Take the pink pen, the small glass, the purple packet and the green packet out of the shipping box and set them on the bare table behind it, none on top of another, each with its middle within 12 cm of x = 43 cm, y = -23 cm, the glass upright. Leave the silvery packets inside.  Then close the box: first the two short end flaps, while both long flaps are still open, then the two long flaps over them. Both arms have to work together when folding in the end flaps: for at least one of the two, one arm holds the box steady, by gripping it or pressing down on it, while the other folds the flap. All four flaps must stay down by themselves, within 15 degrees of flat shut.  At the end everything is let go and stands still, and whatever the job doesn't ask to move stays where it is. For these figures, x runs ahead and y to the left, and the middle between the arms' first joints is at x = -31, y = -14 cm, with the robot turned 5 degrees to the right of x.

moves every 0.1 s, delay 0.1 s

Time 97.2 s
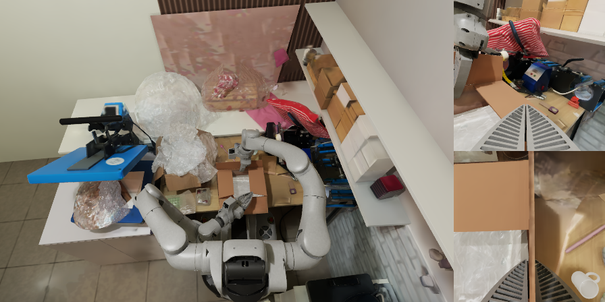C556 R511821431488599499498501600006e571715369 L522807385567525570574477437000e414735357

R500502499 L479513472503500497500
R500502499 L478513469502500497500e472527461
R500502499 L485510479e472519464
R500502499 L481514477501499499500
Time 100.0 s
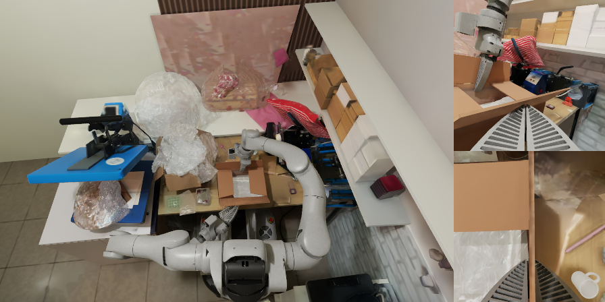C556 R511821431488599499498501600006e571715369 L504805370569512571572479434000e385744315

R500502499 L497478531497501506500
R500502499 L497484534498501507500
R500502499 L498489536499501507500
R500502499 L499488544501501507500
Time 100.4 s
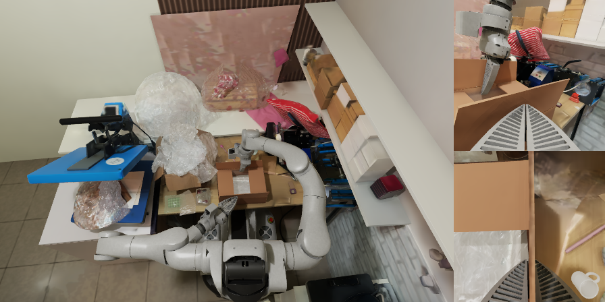C556 R511821431488599499498501600006e571715369 L503801380568524569573481435000e381731313

R500502499 L500493543500501507500
R500502499 L501505533498501507500
R500502499 L502509524499502506500
R500502499 L502510516499502505500
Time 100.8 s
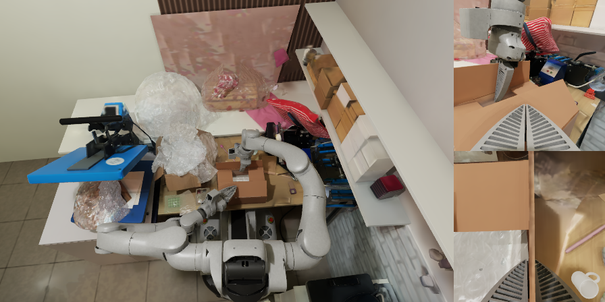C556 R511821431488599499498501600006e571715369 L502802395566532568575486435000e381725319

R500502499 L502510511499501504500e506494519
R500502499 L502509508499501503500e507495519
R500502499 L502503511500501502500
R500502499 L502502509
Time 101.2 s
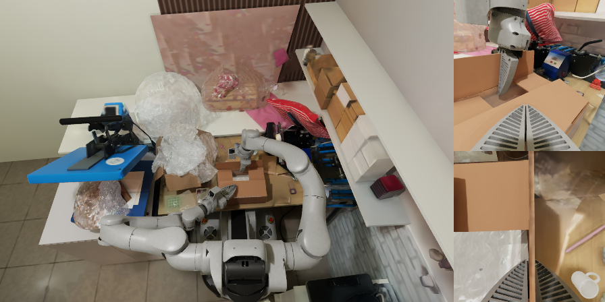C556 R511821431488599499498501600006e571715369 L502807399564538567574489434000e383723325

R500502499 L501504504500500501500
R500502499 L501503503
R500502499 L501504502499500501500
R500502499 L501505502e505494512
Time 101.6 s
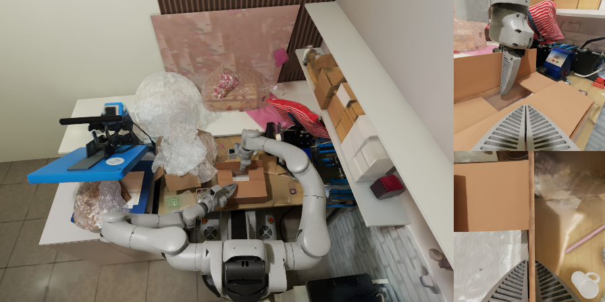C556 R511821431488599499498501600006e571715369 L502809401564539566575490434000e385723328

R500502499 L501504503500501502500e506494513
R500502499 L502498507
R500502499 L501499504
R500502499
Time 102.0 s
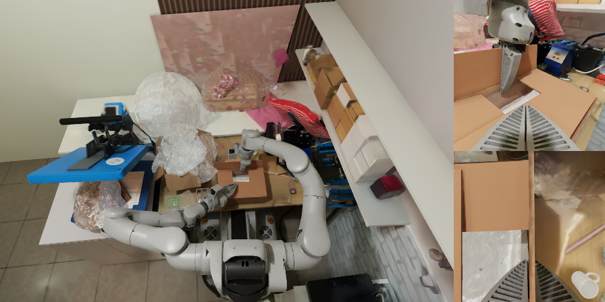C556 R511821431488599499498501600006e571715369 L502811402564540566574491434000e386722331

R500502499 Le502497505
R500502499 Le502497505
R500502499 L502496503
R500502499
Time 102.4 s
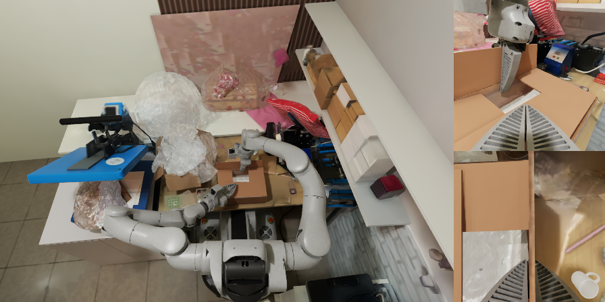C556 R511821431488599499498501600006e571715369 L502811402564540566574491434000e387721332

R500502499
R500502499
R500502499
R500502499
